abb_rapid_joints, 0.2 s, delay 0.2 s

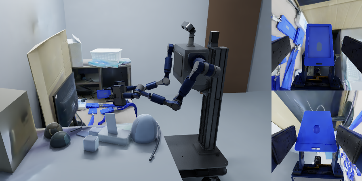R joints -80 114 111 -66 86 51 -20, 640 -63 183, 79 61 8, -5 20 -98, 67. L joints -108 -111 110 -82 -27 36 -46, 648 7 191, 68 -70 -22, 10 -21 97, 86. Camera 614 1772 869, -10 -93 -34, -99 11 0
T_ROB_R: MoveAbsJ [-79.9,114.2,110.6,-65.8,86.3,51.4,-19.7], vmax, fine, tool0;
T_ROB_R: g_MoveTo 67.0;
T_ROB_L: MoveAbsJ [-107.6,-110.6,109.9,-82.0,-27.4,36.4,-46.4], vmax, fine, tool0;
T_ROB_L: g_MoveTo 86.0;

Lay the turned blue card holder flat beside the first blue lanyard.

T_ROB_R: g_MoveTo 55.7;
T_ROB_L: MoveAbsJ [-110.5,-113.0,110.0,-75.4,-26.9,32.9,-45.7], vmax, fine, tool0;
